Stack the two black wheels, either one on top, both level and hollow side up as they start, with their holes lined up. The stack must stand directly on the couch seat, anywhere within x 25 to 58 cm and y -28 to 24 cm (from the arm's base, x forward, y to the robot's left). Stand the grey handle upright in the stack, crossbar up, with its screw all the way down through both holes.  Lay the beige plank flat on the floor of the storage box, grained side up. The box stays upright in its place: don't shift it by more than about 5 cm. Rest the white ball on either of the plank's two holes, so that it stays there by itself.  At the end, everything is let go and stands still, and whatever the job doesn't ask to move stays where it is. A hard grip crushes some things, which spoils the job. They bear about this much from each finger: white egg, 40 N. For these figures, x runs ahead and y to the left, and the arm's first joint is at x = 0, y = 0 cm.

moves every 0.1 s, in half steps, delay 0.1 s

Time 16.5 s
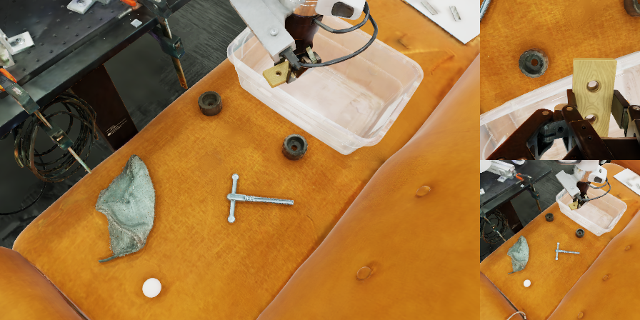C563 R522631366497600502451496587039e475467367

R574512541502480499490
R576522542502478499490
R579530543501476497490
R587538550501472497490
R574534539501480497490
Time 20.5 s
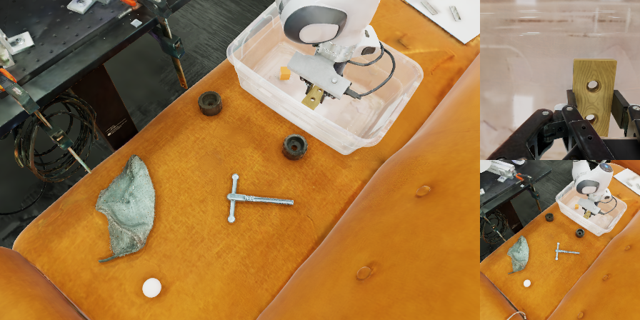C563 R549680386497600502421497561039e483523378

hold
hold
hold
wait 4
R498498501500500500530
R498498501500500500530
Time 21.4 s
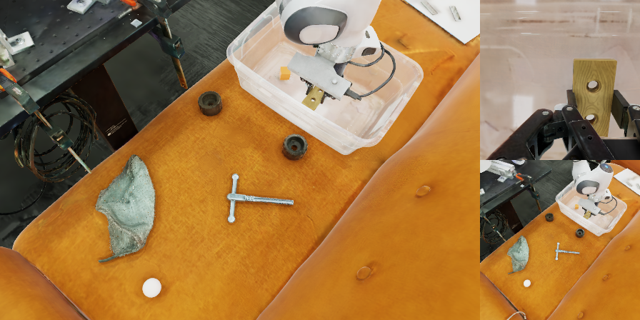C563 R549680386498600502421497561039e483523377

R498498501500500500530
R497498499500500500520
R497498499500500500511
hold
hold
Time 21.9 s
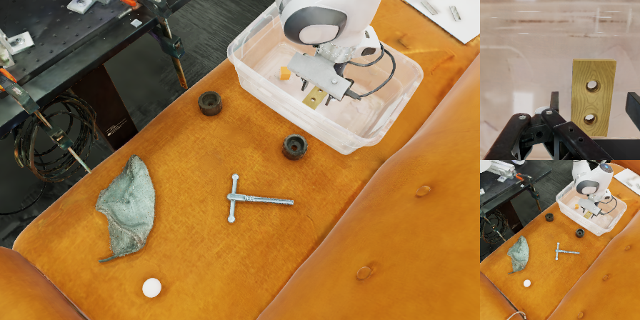C563 R549680386497600502421496561069e483522377

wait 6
R501478497500502500500
R498460497500504500500
R496416493500510500500
R492378491500516500500
R486346487500524500494
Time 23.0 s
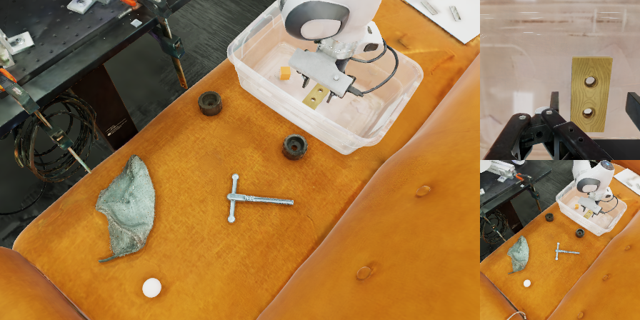C563 R550673386498600503422497562069e484514376

R478326485499528503494
R457326469499536503500
R439332452497542504500
R424370435498544505500
R418406427497544504500
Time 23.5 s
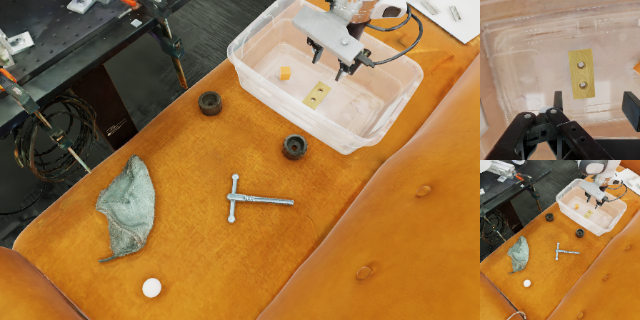C563 R547645380497600503434496575063e483489374

R419434426499542503500
R439460445498534501500
R445474446500534500500
R449484442499534498500
R447488434499538498500
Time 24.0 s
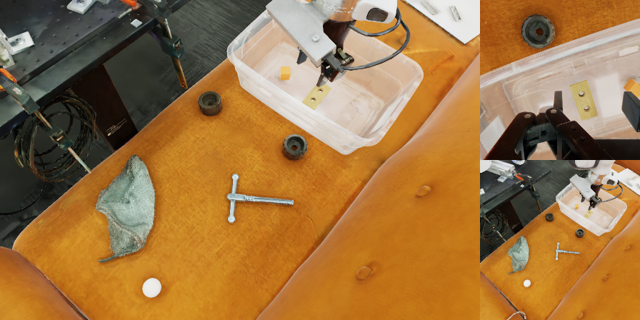C563 R535638369496600503448495585063e479476368

R457490444497532499500
R457492439497534499500
R459494438497534499500
R453496432497538499500
R463496443499532498500
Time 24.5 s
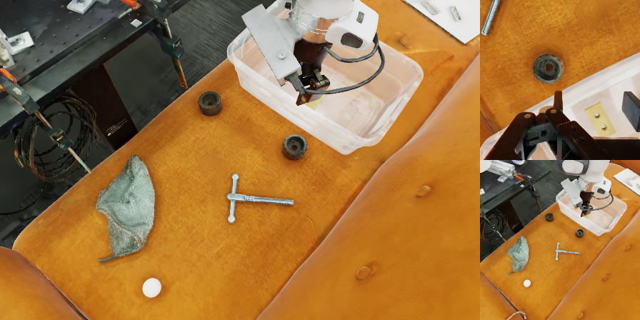C563 R524638356495600503465496594063e477473362

R461500439499534498500
R459502436499534498500
R454504430497538499500
R465504442497532499500
R464508440497532499500
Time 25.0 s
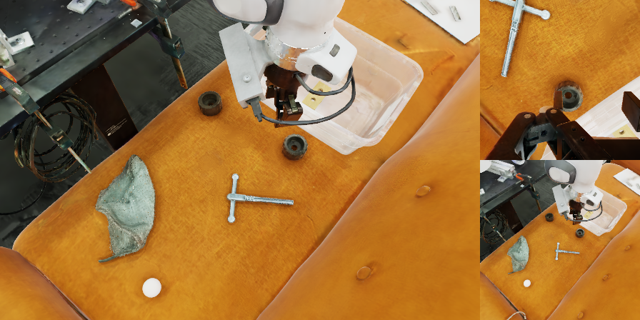C563 R515639345495600504480495598063e474473356

R465512437497534499500
R458516429496538497500
R468516440496532497500
R465524437496534497500
R464530435497534499500
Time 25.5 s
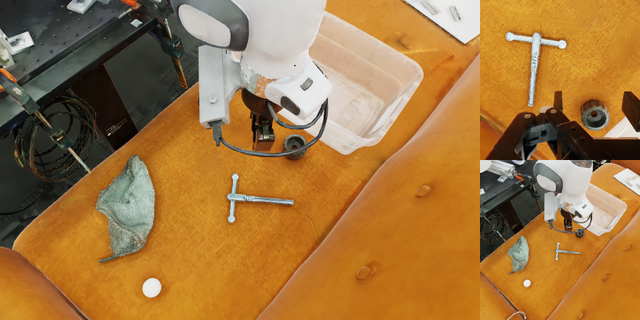C563 R505640333494600504499496600063e471473348

R460538428497538499500
R468534440497532499500
R468536435496534497500
R468538431496534497500
R464542424497538499500
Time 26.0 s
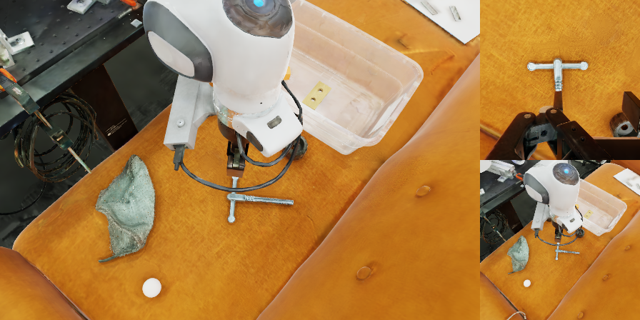C563 R496644323494600505514496599063e468476341

R474538434497532499500
R474540430497532499500
R472542426496534497500
R467546420495538498500
R475542431495532498500
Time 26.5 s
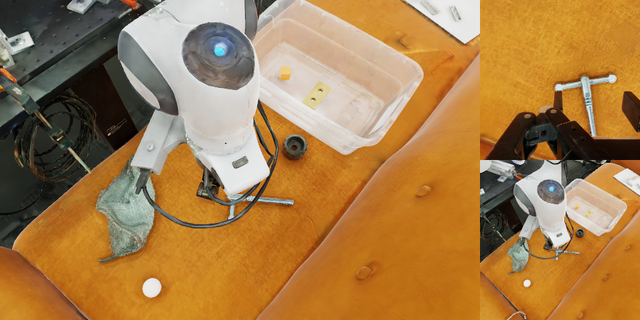C563 R486648311494600506533497594063e463479332

R473544428496532500500
R472544426496534500500
R467546417496538500500
R474542430497532499500
R471544427497532499500
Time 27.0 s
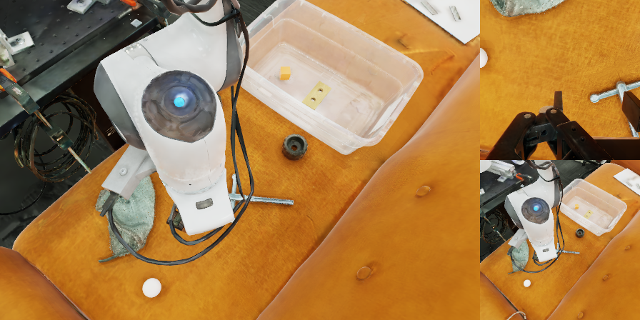C563 R478652301494600505547498588063e459483325

R467546425498534501500
R461548419498538501500
R471542432498532501500
R468544431499534503500
R464544428501534502500
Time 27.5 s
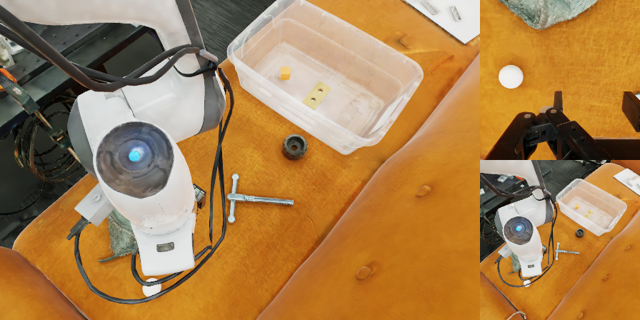C563 R470656289495600504561499579063e453488318

R461546423501536502500
R469542433501532502500
R471542436501530502500
R478540444501528502500
R483538450501526502500
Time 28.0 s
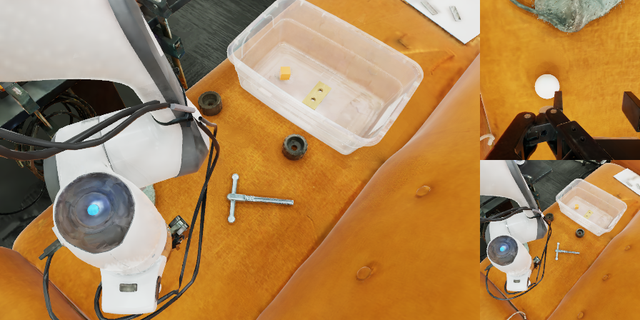C563 R461660278495600505573500568063e448493313

R486534455501522502500
R489532460501520502500
R492530465501518502500
R496526472501514502500
R498524476501514502500
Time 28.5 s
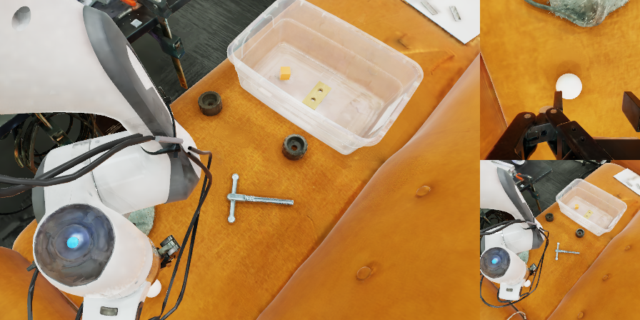C563 R457663272495600505579501561063e445497311

R498524476501514502500
R495522475501514502500
R494524473501514502500
R496522477503512501500
R501520481503510501500
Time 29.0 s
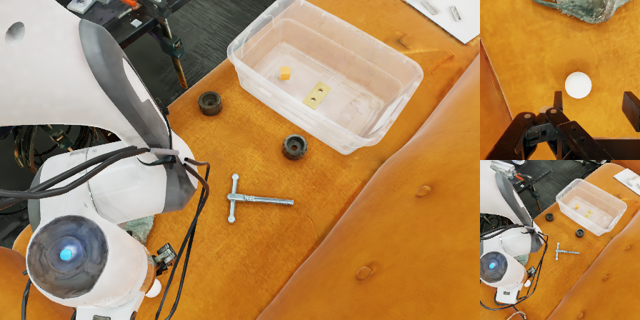C563 R455664270495600505581501558063e444498311

R503520485502510499500
R507518487500508500500
R508518489500508500500
R509518491500508500500
R508516493500506500500
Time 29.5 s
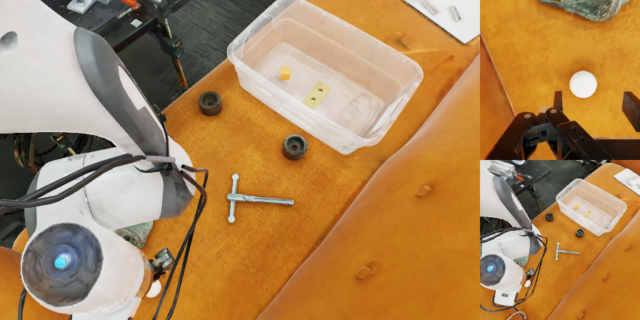C563 R455665269495600505582501557063e444499310

R506512494
R505506497
R503502498
hold
R498496501
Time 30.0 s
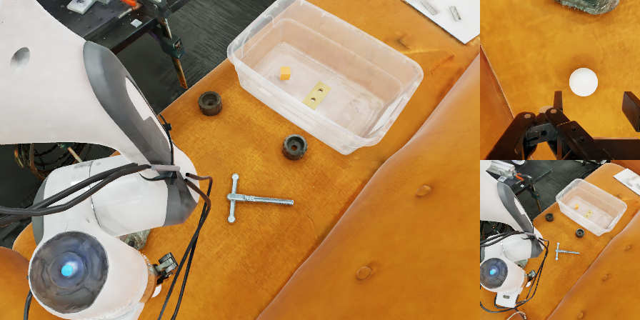C563 R456667268496600505584501555063e444502310

R497496502
R497496502
R497496502
R497496502
R497496502
R497496502
R497496502
R497496504
R499496503
R499496503
R499496503
R500496500
R500496500
R500496500
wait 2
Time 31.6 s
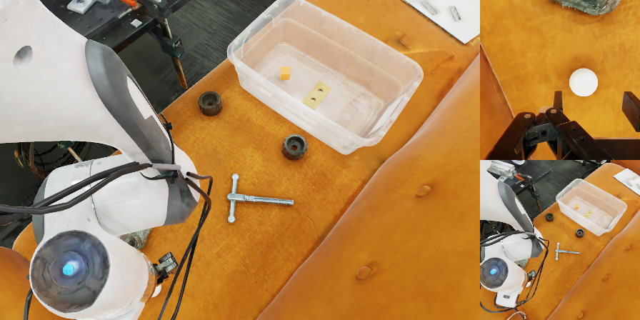C563 R456667268495600505583501555063e444501310

hold
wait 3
R498518501
R497536502502500499500
R495550503
R494560501
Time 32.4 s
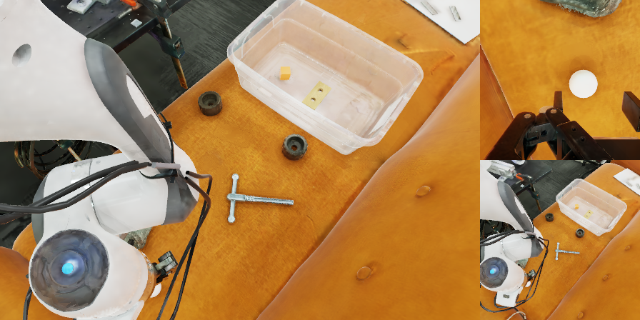C563 R455668269495600506583501555063e444502310

R497564495
R499560489
R502554487
R501548486
R504544486
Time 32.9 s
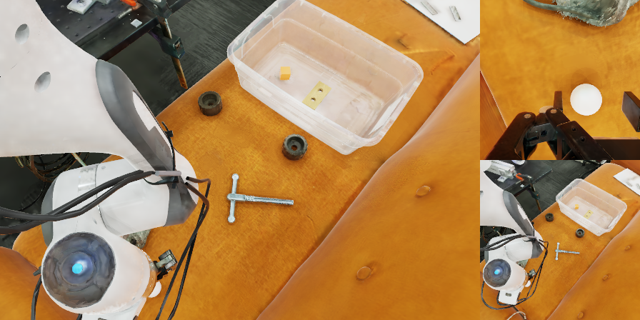C563 R454674270494600507583501555063e444508310

R504544486
R502544487
R503540489
R503534489
R505528488
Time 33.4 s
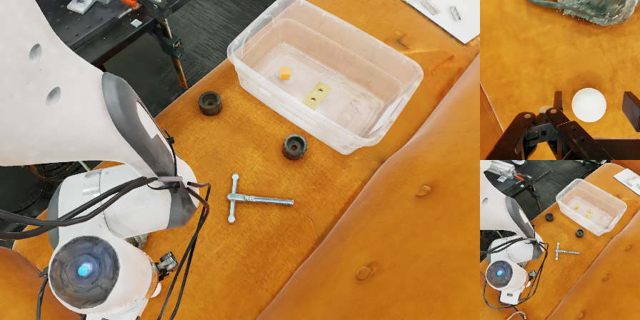C563 R454677270494600507583501555063e444511310

R504524486
R505522488
R502520492
R503516496
R503510498
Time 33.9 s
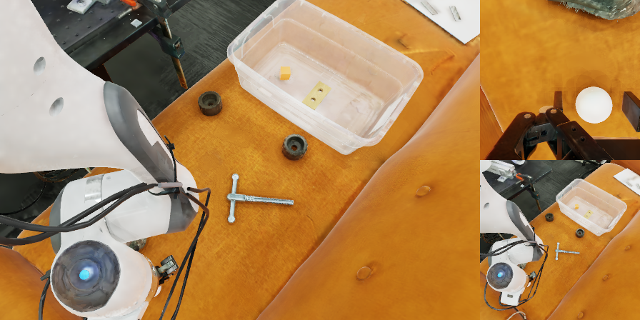C563 R454680269495600506584501554063e443514310

R504504500
R504498500
R503496501
R501496502
R498496501
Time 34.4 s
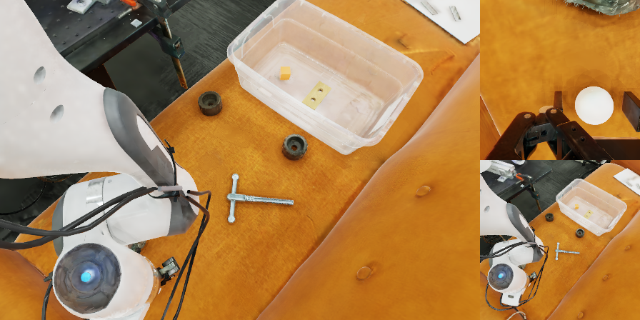C563 R454681269496600506584500555063e442515310

R498496501
R498496501
R498496501
R498496501
R498496501
R498496501501500502462
R498496501501500502462
R498496501501500502465
R498496501501500502475
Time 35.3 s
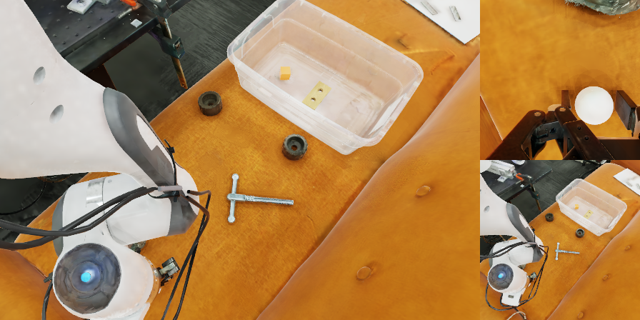C563 R454681269496600506583500555045e442515310

R498496501501500502484
R499496503503500501489
R497496504503500501489
R497498504503500501489
R497498502
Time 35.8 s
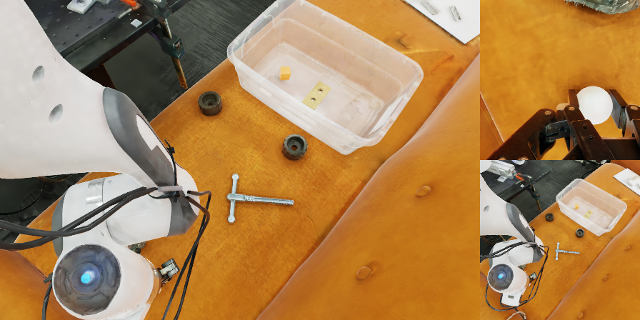C563 R455681269496600506583500555036e442515310

R497498502
hold
hold
R500482500
R502466499
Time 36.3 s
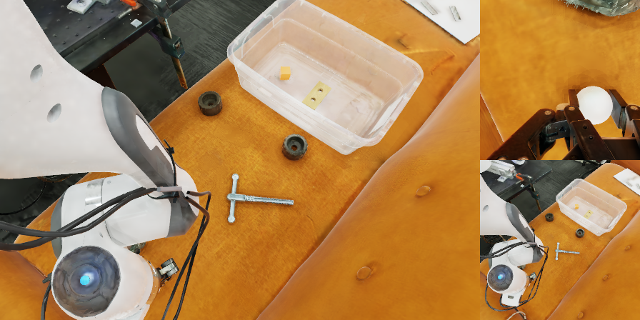C563 R454680269496600507584500555036e443514310

R513424507500496500490
R523390517500492500490
R538390539500486500490
R549404559500482500490
R555424577499480498490
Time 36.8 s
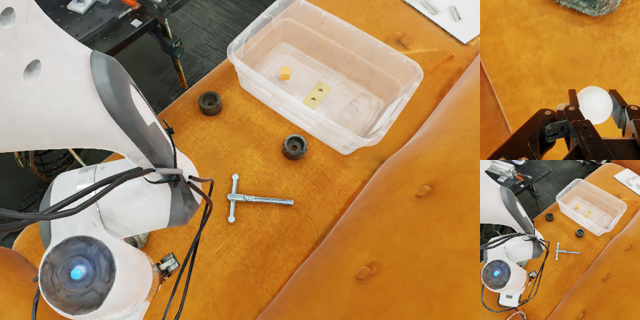C563 R458668270495600507581500558036e444503311

R543452568499484498490
R542462563496482497490
R545466560496480497490
R553464562495478496490
R548470549494482497490
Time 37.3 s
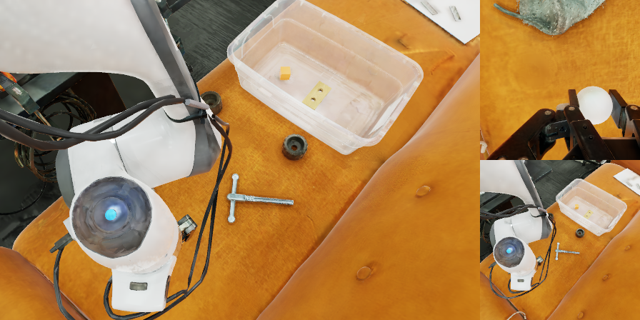C563 R467659284494599509573498568036e451491316

R552468551493482495490
R554466552493482495490
R558464559494480494490
R550470548494484494490
R552468549494482494490
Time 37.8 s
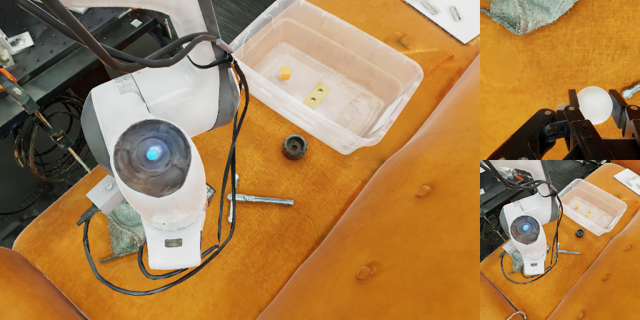C563 R475654295494599508566497575036e456486322

R555466549493480495490
R562464557493478495490
R553470546494482497490
R555468549495482496490
R556468551494484494490
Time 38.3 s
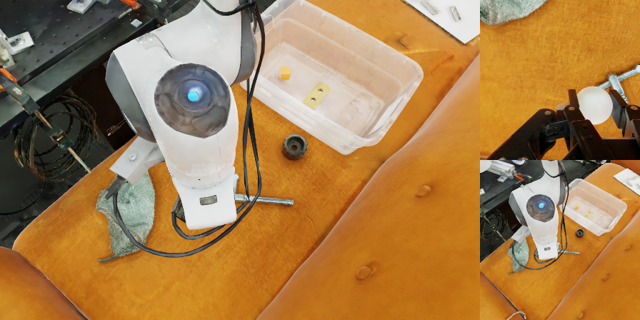C563 R483649306494600508556497583036e461481329

R560464558494482494490
R551470547494486494490
R555468549494484494490
R559468552494484494490
R565466558496482493490
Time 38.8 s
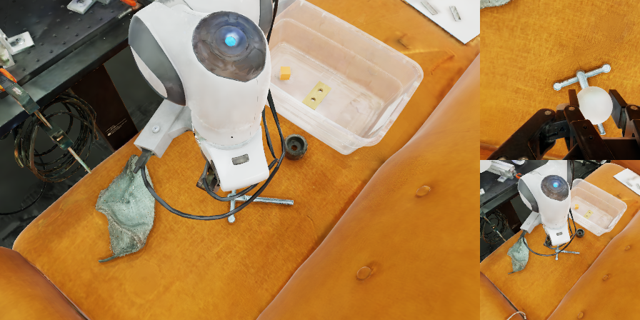C563 R491644316494600507545497589036e466476337

R557470548496486493490
R559470552497486495490
R561470555495486496490
R566470564495484496490
R555474554496488497490
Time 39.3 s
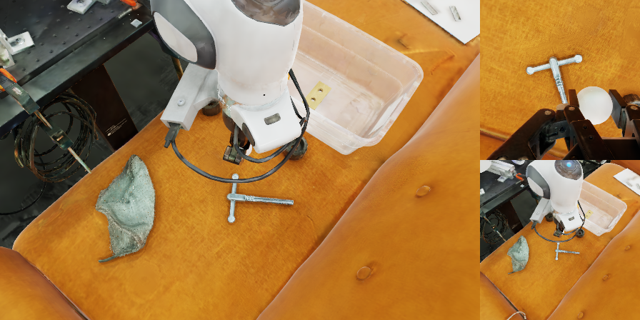C563 R501639327495600505533496594036e469472345

R555476556498486497490
R557478557499486498490
R562478562499484498490
R554482552499488498490
R562484557498488497490
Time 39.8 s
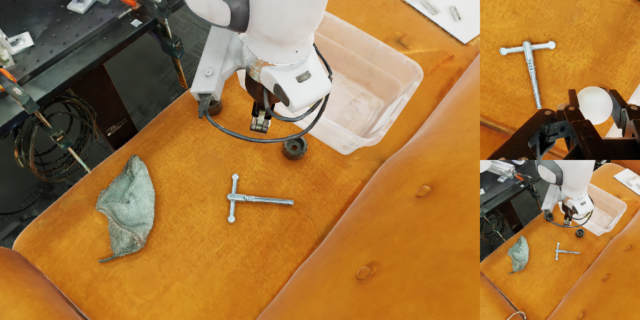C563 R509635338496600505522496598036e471469354

R567488559498486497490
R576490565498484497490
R566494552499488498490
R570498555499488498490
R573500557498486497490
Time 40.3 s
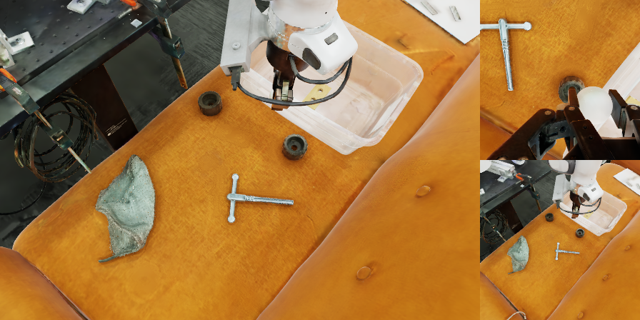C563 R518633350496600504510496599036e474467362

R579502563498484497490
R569504553498488497490
R571508557498488497490
R573512557498488497490
R580516565498484497490
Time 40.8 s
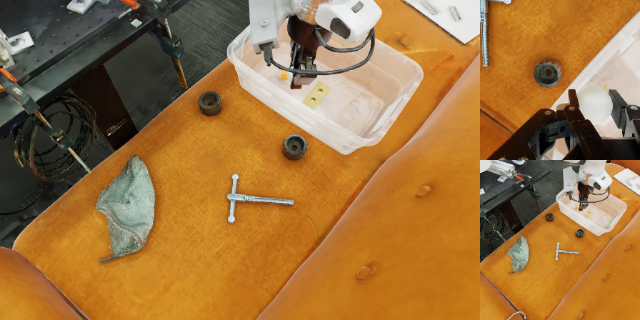C563 R527631362496600504498496600036e475468369

R572518554499488498490
R573524557498488497490
R575528561498486497490
R581530567498484497490
R571530557498488497490
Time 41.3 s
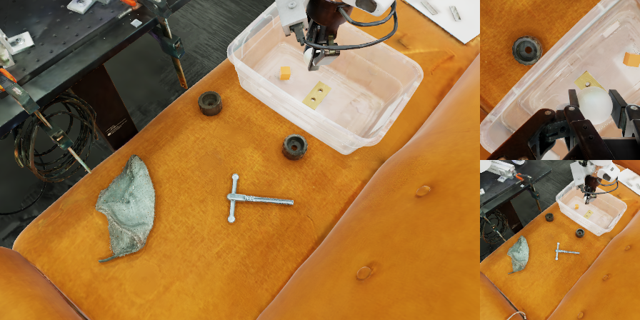C563 R537631374497600504485496599036e478471375

R571546557498490497490
R569562553498488497490
R572576556501488497490
R564570544501490497490
R557584537501494497490
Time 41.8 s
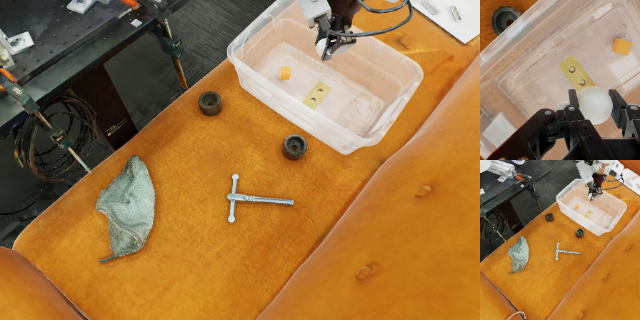C563 R544635383496600503476496597036e480477380

R549596530500494496490
R548610528500494496490
R541596525500496496490
R540602521
R538606518500496496490
